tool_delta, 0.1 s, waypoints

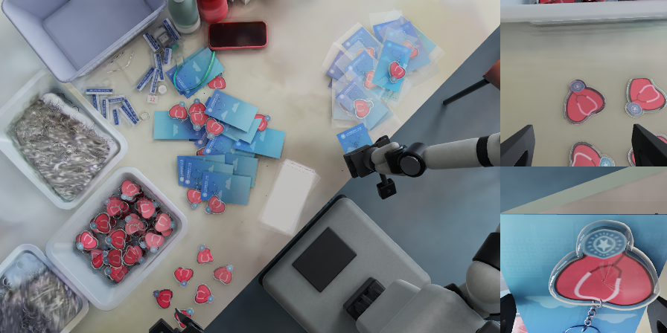R 307 1464 145, -11 97 23, -90 0 -43, 79. L -196 1398 -282, -47 73 49, 73 0 69, 60. Camera 1536, 0 100 7, 100 0 0

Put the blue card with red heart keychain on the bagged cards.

R498500500501499502497 L500500500500500500502
